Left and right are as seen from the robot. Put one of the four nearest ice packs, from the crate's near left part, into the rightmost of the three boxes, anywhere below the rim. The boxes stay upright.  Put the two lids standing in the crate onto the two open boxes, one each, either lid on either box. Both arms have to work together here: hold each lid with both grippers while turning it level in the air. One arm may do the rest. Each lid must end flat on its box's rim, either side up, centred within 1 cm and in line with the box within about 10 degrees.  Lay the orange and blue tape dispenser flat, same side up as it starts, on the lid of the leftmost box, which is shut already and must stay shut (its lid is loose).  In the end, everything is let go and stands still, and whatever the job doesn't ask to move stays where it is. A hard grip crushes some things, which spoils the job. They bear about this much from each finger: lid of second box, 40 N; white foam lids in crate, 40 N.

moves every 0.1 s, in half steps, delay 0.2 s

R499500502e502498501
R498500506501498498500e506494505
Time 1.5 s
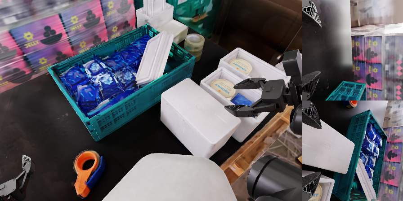C552 R558630349431559543552498586093e606643265 L373664310452527583587501550093e453660189

R496500512502494494500e513488509
R494500518503492492500e521480515
R489500522504490491500e526474519
R485500527504488488500e529468524
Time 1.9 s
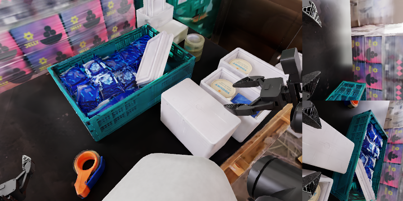C552 R557630351432560542549495587093e608641267 L373664310452527583587501550093e453660189

R479498529504486488500e534460532
R471498533505484489500e534454535
R465496534505484489500e534448538
R457496535505482489500e532442544
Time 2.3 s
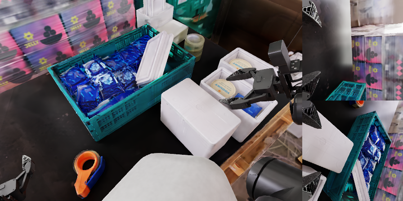C552 R553629357432563538541488591093e614634272 L373664310452527583587501550093e453660189

R447494535507480490500e529436548
R436496533506480492500e525430553
R429496530504482495500e520424557
R418494527501482498500e512422561
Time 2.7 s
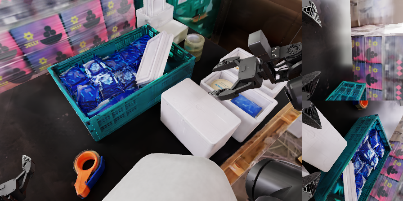C552 R543627364432565533527481594093e620622281 L373664310452527583587501550093e453660189

R412494525500484500500e504420565
R405494522499486502500e496418566
R400498518496490505500e486418567
R394500516492494507500e476420569
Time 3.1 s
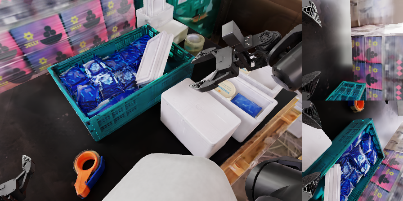C552 R525624370428564526516479596093e622606294 L373664310452527583587501550093e453660189

R391502517490500507500e465422568
R391504520490504507500e455426568
R393510521487508508500e446432567
R393518524485514507500e435438564
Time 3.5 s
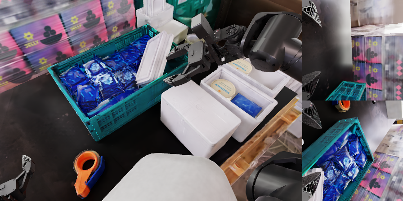C552 R502622374423560521515484598093e616590308 L373664310452527583587501550093e453660189

R397524526485518504500e428444561
R403532528483522503500e421450556
R412540532484526501500e416458550
R420550531484530498500e412466545
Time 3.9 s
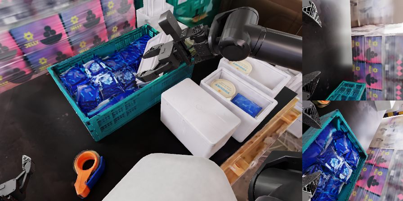C552 R479624379422557524526495596093e603578321 L373664310452527583587501550093e453660189

R429558530485532494500e408474541
R437566528484532491500e407482536
R446570523485532489500e406488530
R459574519487534488500e409492523
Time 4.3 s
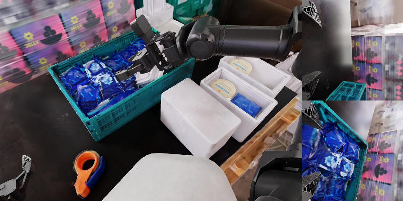C552 R463633386429561535548506588093e585571330 L373664310452527583587501550093e453660189

R468574514488532486500e413498518
R476572509489532485500e416502513
R482568504492530484500e422506508
R488564496492526484500e429508505
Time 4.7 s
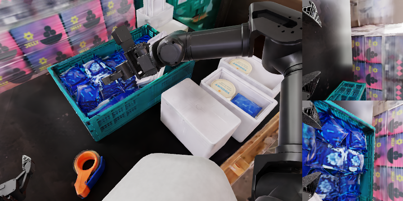C552 R455646390444570545568509572093e567569334 L373664310452527583587501550093e453660189

R495560494492524484500e439510502
R499552492495520486500e446510500
R500544490495516489500e454508498
R504536491495514489500e464508498
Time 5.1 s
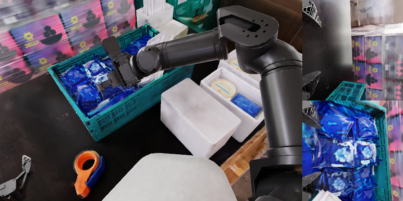C552 R453658389461577550582504557093e554571335 L373664310452527583587501550093e453660189

R502524494499510492500e472506497
R499514494498506496500e484504498
R501508498e493502500
R502504501
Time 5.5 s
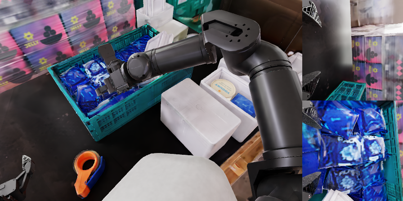C552 R453664388470581551587501550093e547572335 L373664310452527583587501550093e453660189

hold
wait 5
R495518511
R489536522500498500500
R488544523
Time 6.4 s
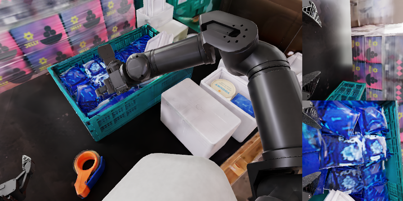C552 R453665388471581551587501549093e546572335 L373664310452527583587501550093e453660189

R491540523
R490532520
R493528517
R492524514
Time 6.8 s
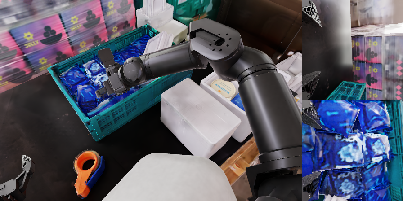C552 R450672392470581550587501550093e541577334 L373664310452527583587501550093e453660189

R492524514
R492522514
R492522514
R494514508501498498460
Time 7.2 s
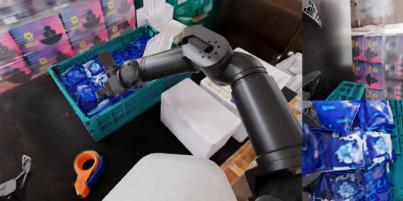C552 R449677395470581550587501550093e537580334 L373664310452527583587501550093e453660189

R498506503501498498460
R499500502502500501460
R503502500500500500460
R503502500500500500460
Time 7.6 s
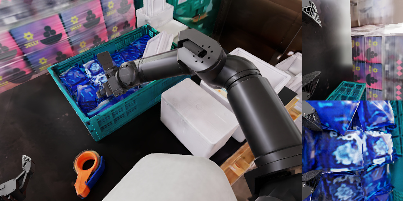C552 R447679397470581551586500550081e534582333 L373664310452527583587501550093e453660189

R503502500500500500460
hold
hold
hold
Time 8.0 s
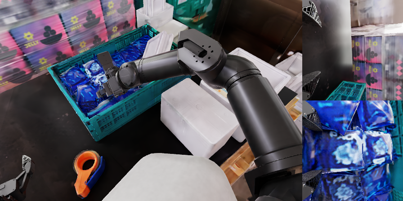C552 R447679397470581551587500550081e535582333 L373664310452527583587501550093e453660189

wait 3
R504474495
R508446489
R504410488
R500384490
R507374490
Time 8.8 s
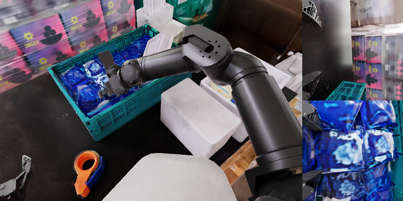C552 R451675395472582550587499550081e538578334 L373664310452527583587501550093e453660189

R517376490502498504490
R548390495
R573402499503496502490
R604430507504496501490
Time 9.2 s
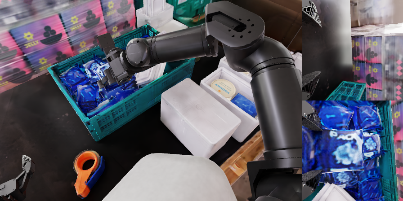C552 R456655392472582550586499551081e549567334 L373664310452527583587501550093e453660189

R616450511504494501490
R627466516
R624468517503496502490
R623472518503496502490
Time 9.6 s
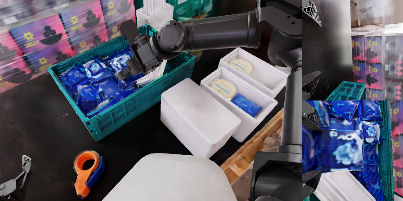C552 R479645392471582550584497554081e572563331 L373664310452527583587501550093e453660189

R623476521503496502490
R624480527505496504490
R625482529505496504490
R624486531
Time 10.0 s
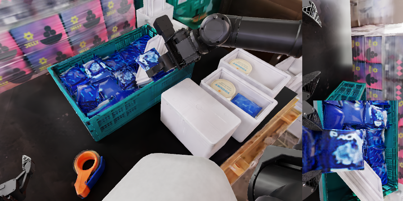C552 R507643395471582549582495557081e594569325 L373664310452527583587501550093e453660189

R623488535502500504490
R622486537505498504490
R623484538505498504490
R623486535505498504490
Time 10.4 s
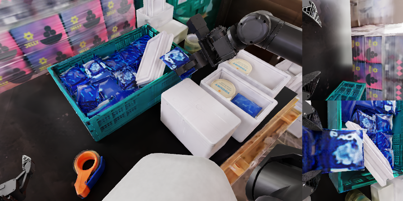C552 R534644400470582548580494560081e609581316 L373664310452527583587501550093e453660189

R624486537505500504490
R623488535505498504490
R626490535
R629496530503498502490
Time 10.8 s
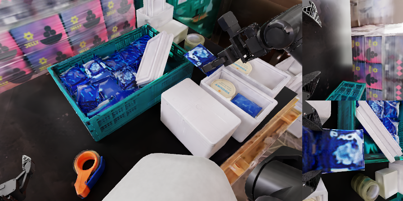C552 R560645406469582548578493562081e616593308 L373664310452527583587501550093e453660189

R632498530503498500490
R635500529501498498490
R635502529503498500490
R618512532
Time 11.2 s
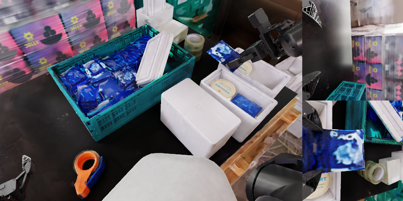C552 R587645412467581549577493564081e620595302 L373664310452527583587501550093e453660189

R601522532501500498490
R568526530
R546528529
R517516517
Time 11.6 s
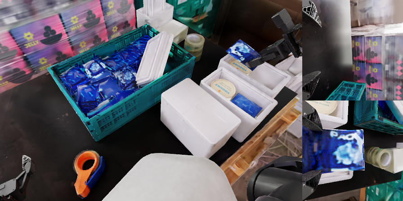C552 R609649418468581549576491565081e620593303 L373664310452527583587501550093e453660189

R505502506
R494492505
R492490507
R492490507
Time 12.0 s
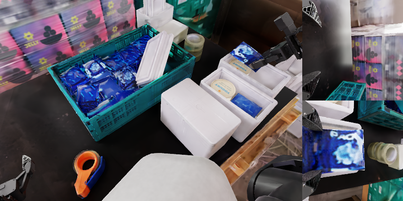C552 R614653420468581549576491564081e618592306 L373664310452527583587501550093e453660189

R494490505
R496492505
R498494503
R499496502
hold
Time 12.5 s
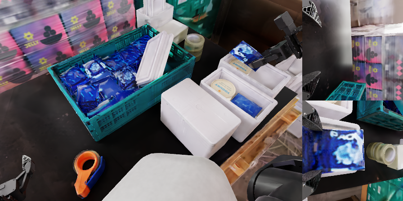C552 R613653420468581549576491565081e618591306 L373664310452527583587501550093e453660189

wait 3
R501508498492502494490
R504518495485504489490
R504526495483504485490
R509532492483504485490
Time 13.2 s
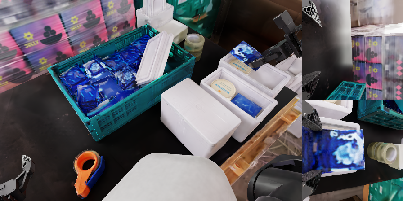C552 R613653420470583547576491564081e617590307 L373664310452527583587501550093e453660189

R506532495490502490490
R505534496
R508534496
R508534496
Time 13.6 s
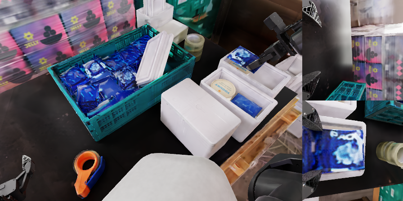C552 R613658420476588541577491564081e613587312 L373664310452527583587501550093e453660189

R505522496498500499514
R505510496498500499507
R504504498498502499505
R504504498
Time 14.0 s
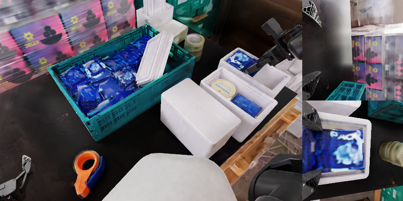C552 R614662419477589540577491564083e613587313 L373664310452527583587501550093e453660189

R504504498
R504504498
R504504498
R501502498
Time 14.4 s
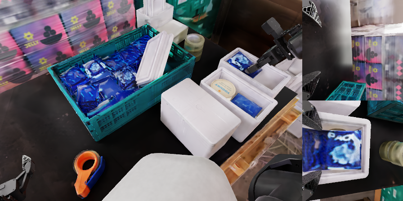C552 R614662420477589540577491563087e612587313 L373664310452527583587501550093e453660189

R500502500
hold
hold
hold
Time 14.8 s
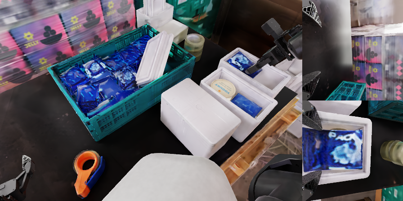C552 R614663419477589540577491563087e612587313 L373664310452527583587501550093e453660189

hold
R500472500 L514490508499502504500
R500444500 L527478515498506509500
R486412505504500505500 L547464524498510513493e469492478
R479402505502502507500 L554458527498512516493e461490476
R436420510504512515493 L564454532496514519489
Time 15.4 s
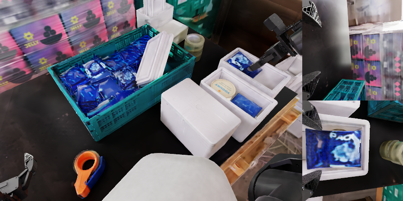C552 R615656419478590539577491563087e613586313 L376661312453526584588505548092e452660188

R395442515504520525492 L567450534496514519492
R369464513503520530486 L567444537497514520491
R369476513503524530489 L566446536497514520493e462488507
R367484509500526530485 L566446536499514519491e459486512
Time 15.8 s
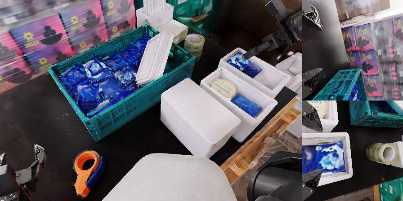C552 R600643420472586543585501553081e612584313 L388652318457522587590517540081e446658186

R369486510499526532489 L566446536497516520493
R370488509499524532485 L567446534497514520490
R374494507499526529490 L567446534496514519493
R373498504499526529486 L568446535497514518491
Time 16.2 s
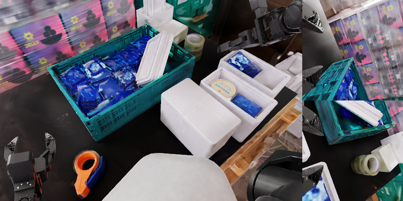C552 R573639423462577550591522536065e611583314 L400642324462519591590531531072e439656189

R373502501499526529490 L566442536499514519494
R374506499497524528485 L567446534497516520491
R368506497496524529489 L567446534497516520493
R370506499497524528486 L567446534497514520490
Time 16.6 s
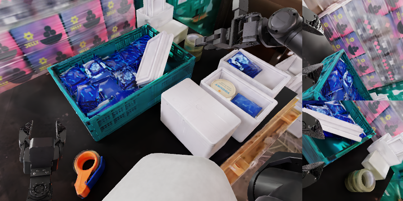C552 R546636426457568560589542517050e611584315 L413632331468517593588543522062e433653197

R368510497498522526490 L568444535497514520493
R395530508499514519491 L567446534499514519491
R420550518497506510495 L562450531500514517494
R455556527 L549462524499510514494
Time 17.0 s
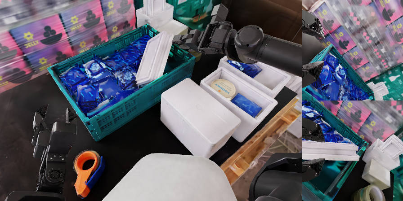C552 R521636429455558568580560501035e606583319 L425623337475516595582555513052e426648207

R474550525 L536470519499508512500
R493530517 L520484510499504504500
R498512506 L506494505
hold
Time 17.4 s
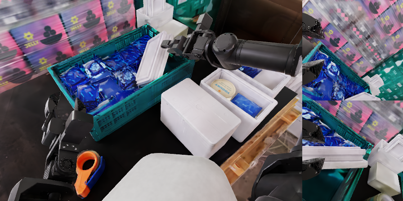C552 R512645433455558568578563499032e596581326 L434616342480514597578562507046e423643215

hold
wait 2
R495506516
R488514533
R486520532
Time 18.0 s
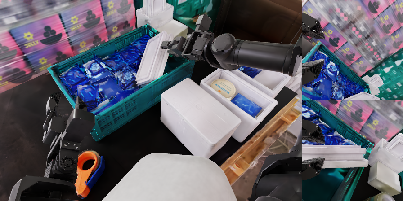C552 R511646434455558568578563499032e594581327 L434615342480514597578562507045e423643216

R487522525500502497500
R488520516
R486516512
R487514511
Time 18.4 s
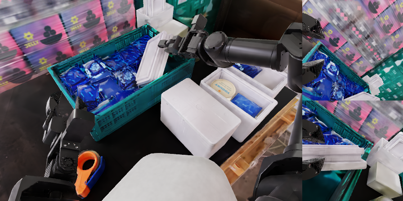C552 R509649440456558568578562498032e587581330 L434615342480514597578562507045e423643216

R486510509
R482508507
R482506507
R489504505500498500494
